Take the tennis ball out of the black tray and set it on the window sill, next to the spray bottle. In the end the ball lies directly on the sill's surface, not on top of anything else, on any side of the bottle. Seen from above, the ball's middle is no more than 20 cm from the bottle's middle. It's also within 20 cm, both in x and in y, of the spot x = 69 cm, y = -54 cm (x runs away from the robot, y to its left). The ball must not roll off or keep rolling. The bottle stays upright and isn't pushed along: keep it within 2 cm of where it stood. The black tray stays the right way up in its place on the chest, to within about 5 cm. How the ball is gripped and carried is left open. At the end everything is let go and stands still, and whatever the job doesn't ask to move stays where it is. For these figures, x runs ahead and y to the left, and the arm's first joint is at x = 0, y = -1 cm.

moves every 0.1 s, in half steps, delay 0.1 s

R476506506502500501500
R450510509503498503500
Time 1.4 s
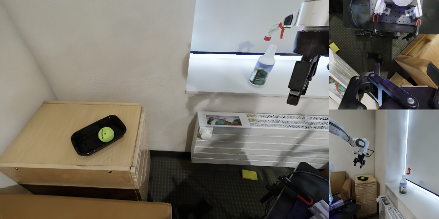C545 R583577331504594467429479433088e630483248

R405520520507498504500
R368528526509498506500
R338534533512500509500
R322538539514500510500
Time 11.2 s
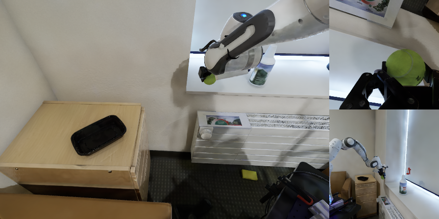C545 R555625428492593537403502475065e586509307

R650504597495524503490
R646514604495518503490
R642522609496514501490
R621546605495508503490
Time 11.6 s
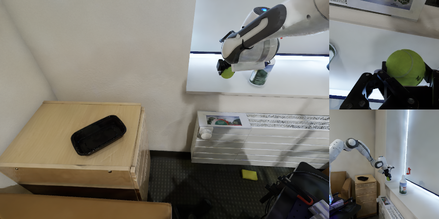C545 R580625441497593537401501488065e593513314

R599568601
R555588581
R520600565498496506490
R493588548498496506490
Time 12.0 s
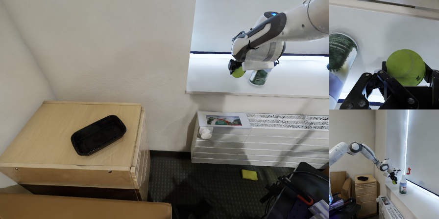C545 R598634453499593536400502492065e599524324

R481570538498496506490
R483538533501496504490
R487512525503496505490
R492496521503498505490
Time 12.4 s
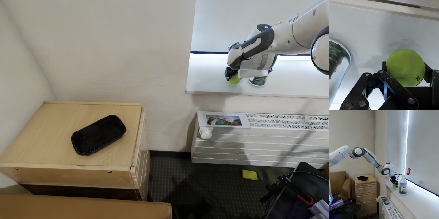C545 R597646457499594535400502491065e599534329

R494490515502498507490
R497490512500498506490
R495492509
R496496505
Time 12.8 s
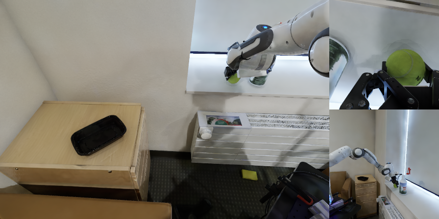C545 R596645458498593536400501491065e599535329

R497500503
R496502499
R499502498
R499502498
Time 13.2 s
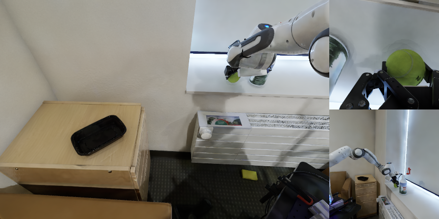C545 R596645459496593536400500490065e600536330

hold
hold
R500506500
R501510502
R501510502
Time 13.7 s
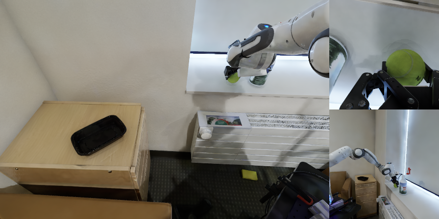C545 R596646459496594535401500490065e600536330

R501514504
R500516506
R500512506
R500514508
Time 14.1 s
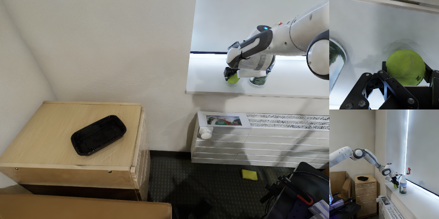C545 R596647459496594535401500490065e600538330

R500514508
R498512506
R498518506
R500500500
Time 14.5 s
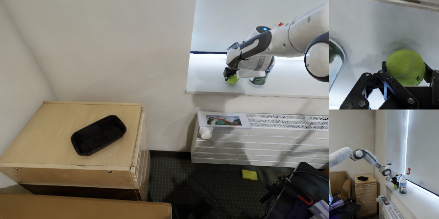C545 R596648460496594535401500490065e600539331

R500500500
hold
hold
R501500498500500500523
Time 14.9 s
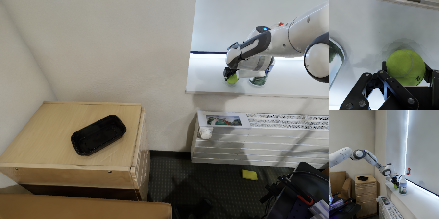C545 R596648460496594535401500490065e600539331

R501500498500500500523
R501500498500500500523
R501500498500500500516
R502484494500500500507
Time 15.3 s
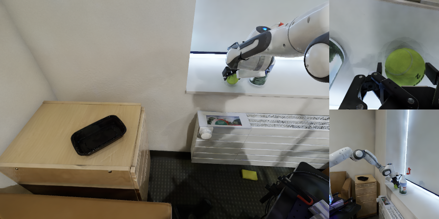C545 R596648460496594535401500490085e600539331

R500468492
R503436482
R504406470
R506378448
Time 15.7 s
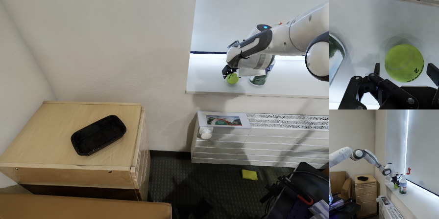C545 R596643462496593537401499490088e600535329

R509362428
R510372416495500496500
R511390412495500496500
R513432423495500495500
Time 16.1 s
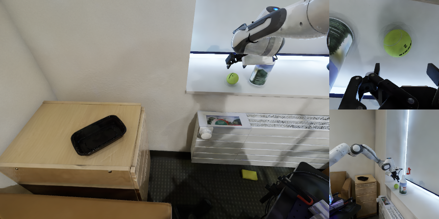C545 R595626458494593537401498490088e600525325

R515468438495500495500
R515492452495500495500
R516502465496500493500
R514502473496500493500
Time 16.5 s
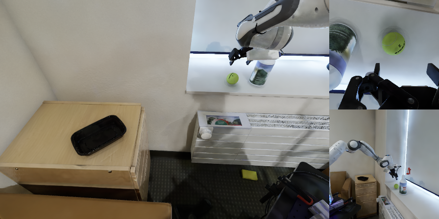C545 R595620452493593536401497490088e601517320

R513498476498500493500
R509494482
R506492487
R504492493
